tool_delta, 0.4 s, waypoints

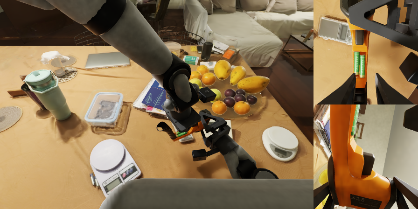R 161 435 346, -49 -1 87, -20 -97 -13, 72. L 89 406 301, 26 95 15, 48 1 -88, 26. Base. Camera 591, 0 71 70, 100 0 0

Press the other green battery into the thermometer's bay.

R502498499501500501459 L492494437501527502525 B500500500
